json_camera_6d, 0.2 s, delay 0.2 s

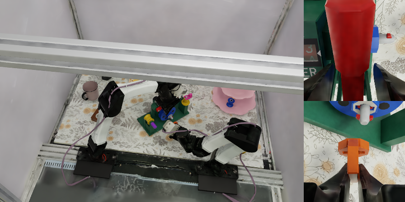R 137 139 1409, -36 -49 80, 61 -77 -20, 9. L 71 45 1424, 28 46 84, 55 64 -53, 44. Camera 1262, 0 -62 -78
{"right": {"position": [0.137, 0.139, 1.409], "rotation": [-0.709, -0.416, -0.569, 0.609, -0.769, -0.197], "gripper": 0.009}, "left": {"position": [0.071, 0.045, 1.424], "rotation": [0.787, -0.613, 0.073, 0.550, 0.643, -0.533], "gripper": 0.044}}

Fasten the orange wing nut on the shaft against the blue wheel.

{"right": {"position": [0.137, 0.129, 1.409], "rotation": [-0.674, -0.437, -0.596, 0.657, -0.724, -0.212], "gripper": 0.000}, "left": {"position": [0.071, 0.045, 1.424], "rotation": [0.787, -0.613, 0.072, 0.550, 0.643, -0.533], "gripper": 0.045}}
